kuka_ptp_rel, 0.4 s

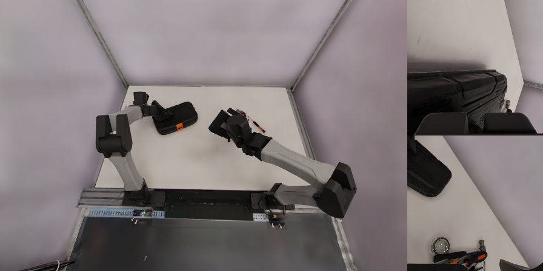R joints 47 73 53 -8 27 -34, 320 -104 197, 86 27 -43, 50 -56 66, 74. L joints 5 113 72 -11 39 -52, 448 209 75, 53 -58 -61, 42 -45 79, 0. Camera -123 14 843, 49 1 -87, 2 -100 0

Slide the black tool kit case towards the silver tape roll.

R: PTP_REL {A1 6.74, A2 6.92, A3 -0.27, A4 8.12, A5 1.45, A6 -11.95}
L: PTP_REL {A1 -4.06, A2 -5.79, A3 -7.67, A4 5.25, A5 -2.84, A6 -4.96}
L: GRIP(2.8)
